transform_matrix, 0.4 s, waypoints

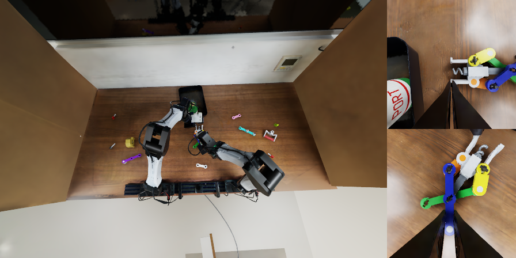R 260 -31 30, 38 21 -90, 51 -86 1, 14. L 403 8 38, -2 -50 -86, -100 4 0, 3. Camera 28 26 910, 37 0 -93, -4 -100 -1
right matrix: 0.773 0.509 0.379 0.260 0.462 -0.861 0.214 -0.031 0.435 0.009 -0.900 0.030; gripper: 0.014
left matrix: -0.040 -0.999 -0.019 0.403 -0.864 0.044 -0.502 0.008 0.502 -0.004 -0.865 0.038; gripper: 0.003

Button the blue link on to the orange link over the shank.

right matrix: 0.709 0.591 0.384 0.265 0.544 -0.806 0.236 -0.033 0.449 0.041 -0.893 0.030; gripper: 0.000
left matrix: -0.051 -0.998 -0.021 0.402 -0.858 0.055 -0.510 0.005 0.511 -0.008 -0.860 0.038; gripper: 0.000
